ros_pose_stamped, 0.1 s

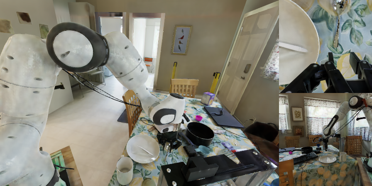R 552 -188 95, 1 -1 -100, 44 -90 1, 34. Camera 101 -419 650, 61 68 -40, 76 -65 5
pose: {position: {x: 0.5516, y: -0.1881, z: 0.0946}, orientation: {x: 0.974, y: 0.225, z: 0.004, w: 0.007}}
gripper: {position: 0.0344}

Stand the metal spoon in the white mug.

pose: {position: {x: 0.5658, y: -0.1865, z: 0.0825}, orientation: {x: 0.982, y: 0.189, z: -0.002, w: 0.000}}
gripper: {position: 0.0337}
